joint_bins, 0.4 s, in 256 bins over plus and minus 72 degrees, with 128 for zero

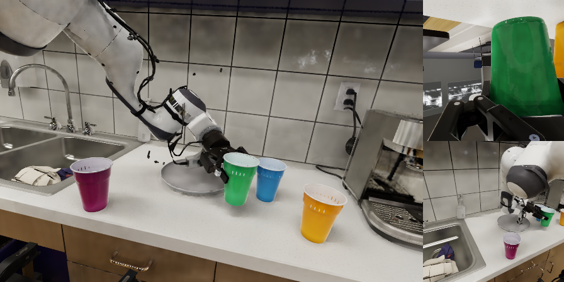R joints 29 66 -48 -89 -11 95 127, 474 -265 239, -71 -62 -34, 65 -76 3, 76. Camera -15 -265 476, 94 16 -29, 20 -98 9

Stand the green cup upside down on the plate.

134 132 129 132 118 135 126 225
